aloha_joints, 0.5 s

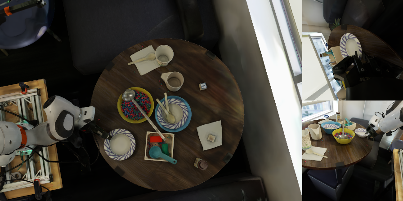R joints 24 -13 -28 -160 -102 146 42, 438 -79 36, 50 -49 -71, -49 51 -70, 26. Camera 644 -132 1347, 2 14 -99, 98 -19 0
[0.412, -0.225, -0.482, -2.793, -1.780, 2.554, 0.738, 0.29]

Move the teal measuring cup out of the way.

[0.428, -0.358, -0.482, -2.766, -1.508, 2.495, 0.574, 0.30]
